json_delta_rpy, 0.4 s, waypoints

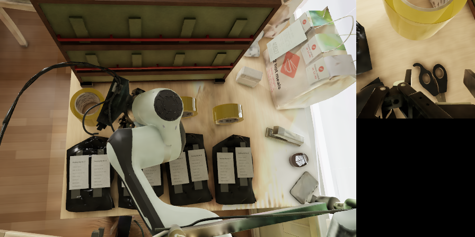R 700 -6 69, 17 36 -92, 98 -17 11, 73. Camera 469 -108 899, 28 -9 -96, 14 -98 13

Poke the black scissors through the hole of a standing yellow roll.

{"arm": {"position": {"x": 9.1, "y": -2.0, "z": -63.7}, "rotation": {"roll": -23.0, "pitch": 10.0, "yaw": 16.3}, "grip": 0.84}}
